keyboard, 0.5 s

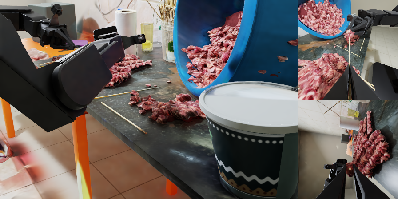R -133 227 1000, -22 15 96, 20 97 -11, 17. L -257 253 1077, 81 35 -48, -51 0 -86, 3. Camera 389, 0 38 92, 100 0 0

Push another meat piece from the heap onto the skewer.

R> a12 f4 w7 x15 L> x3
